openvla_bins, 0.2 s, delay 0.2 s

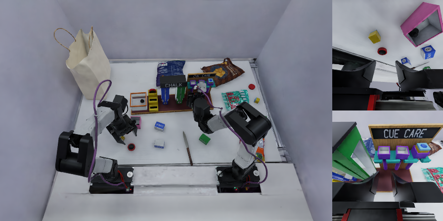R 150 -89 1020, -6 -78 62, 100 -6 3, 36. L -189 139 936, 7 51 86, 77 -57 28, 61. Camera 954, 0 -49 -87

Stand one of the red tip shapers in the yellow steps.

128 128 128 128 128 128 114 127 132 130 125 127 126 196
